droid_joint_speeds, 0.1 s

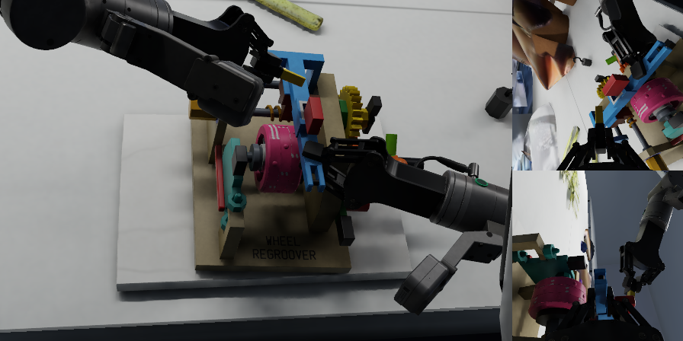R joints 55 58 -95 -102 -31 -14 -28, 407 -17 179, 39 92 -2, 7 -1 100, 12. L joints -80 53 89 -93 -14 -26 -35, 479 30 233, 18 -86 -48, -49 35 -80, 12. Camera 2 203 750, 55 -23 -81, -12 -97 19

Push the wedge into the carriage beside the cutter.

[0.00, 0.00, 0.00, 0.00, 0.00, 0.00, 0.00, 1.00, -0.64, -0.71, 0.06, 0.18, 0.40, 0.13, -1.06, 1.00]
